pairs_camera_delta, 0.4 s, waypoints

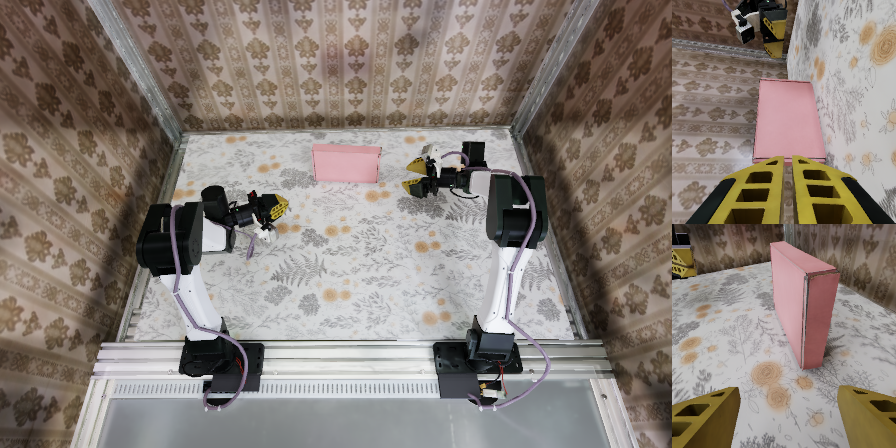R 208 -138 1063, -91 -10 40, 32 -78 54, 59. L -142 -56 1008, 91 -30 29, -2 66 75, 0. Camera 946, -3 -50 -86

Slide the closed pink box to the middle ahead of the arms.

R: position x=+2 y=+2 z=+2 rotation rx=+0.0 ry=+0.4 rz=+0.5 grip=+1 | L: position x=+0 y=+0 z=+0 rotation rx=-0.1 ry=+0.0 rz=+0.0
